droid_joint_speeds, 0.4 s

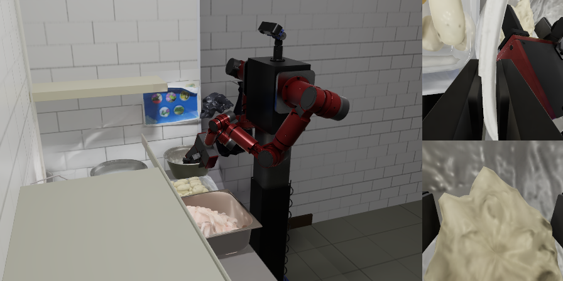R joints 111 -123 50 51 -46 -68 -121, 439 -124 32, 65 -9 -75, -5 -100 7, 75. L joints -111 -111 144 -87 -18 86 -69, 387 3 128, 6 -52 -85, 10 -85 52, 7. Camera 950 1674 891, -32 -88 -34, -94 35 0

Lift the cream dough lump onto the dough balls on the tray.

[-0.04, 0.02, 0.06, 0.07, 0.00, 0.11, -0.32, 0.06, 0.00, 0.00, 0.00, 0.00, 0.00, 0.00, 0.00, 0.98]
